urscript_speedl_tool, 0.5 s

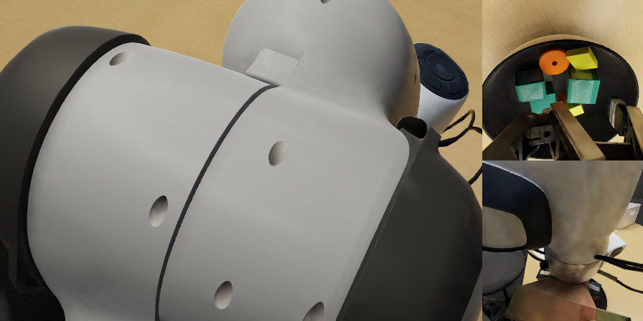R 94 777 550, -27 95 17, -83 -14 -54, 48. Camera 856, 0 77 64, 100 0 0

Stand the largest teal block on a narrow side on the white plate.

speedl(in_tool([0.000, 0.001, 0.045, 0.00, 0.00, 0.01]), a=5)
rq_move(111)
